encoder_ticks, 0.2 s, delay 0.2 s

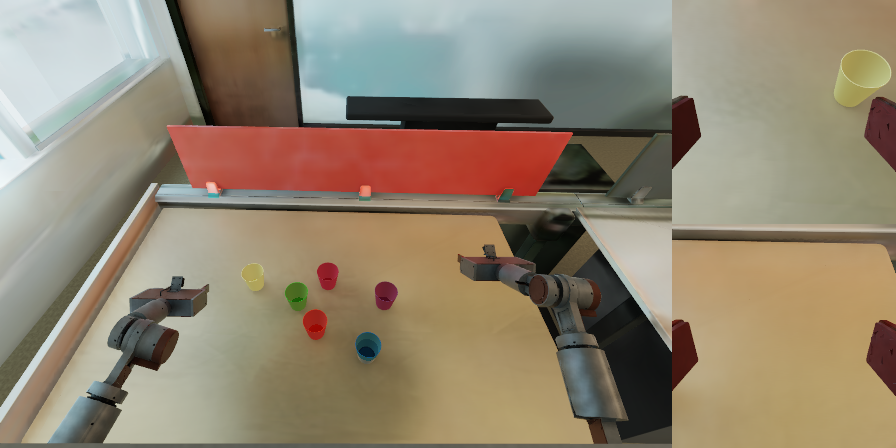R joints 111 -77 -88 -78 17 51 -7, 627 -408 255, 75 2 -66, 1 -100 -1, 84. L joints -81 -89 103 -102 16 46 -18, 553 420 210, 74 1 -67, -1 -100 -2, 84. Torso joints 280. Base. Camera 61 2 1009, 68 0 -73, 0 -100 0
3310,1170,1050,1159,2243,2629,1972,84,1128,1031,3225,891,2231,2575,1844,84,280,0,0,2048

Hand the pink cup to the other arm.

3310,1169,1050,1159,2243,2629,1972,84,1128,1031,3225,891,2231,2575,1844,84,280,20,-5,2048
